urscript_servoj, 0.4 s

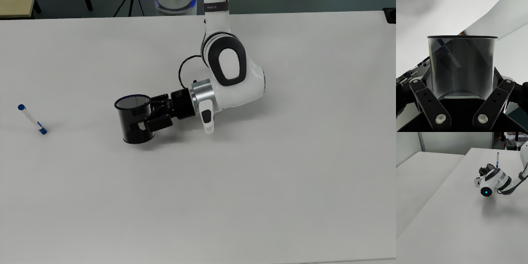R joints 28 35 -12 -101 -78 101 -9, 677 -54 96, 27 -95 -16, 80 13 58, 83. Camera 1066 116 852, -43 0 -90, -3 100 2
servoj([0.4823, 0.6189, -0.2062, -1.7677, -1.3582, 1.7541, -0.1500])
rq_move(18)

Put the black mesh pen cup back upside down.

servoj([0.5859, 0.6522, -0.1870, -1.7289, -1.3742, 1.6592, 0.1042])
rq_move(133)
